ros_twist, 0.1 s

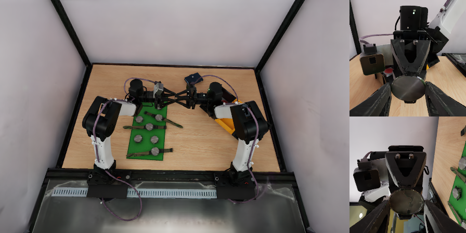R 345 -14 201, 0 100 0, 0 0 -100, 39. L 348 7 203, 1 -100 -1, -100 -1 3, 39. Camera -203 19 972, 50 -2 -87, 1 -100 3

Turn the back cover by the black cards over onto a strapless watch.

right_twist: {linear: {x: 0.000, y: 0.000, z: 0.000}, angular: {x: 0.00, y: 0.00, z: 0.00}}
right_gripper: {position: 0.067}
left_twist: {linear: {x: 0.000, y: 0.000, z: 0.000}, angular: {x: 0.00, y: 0.00, z: 0.00}}
left_gripper: {position: 0.033}
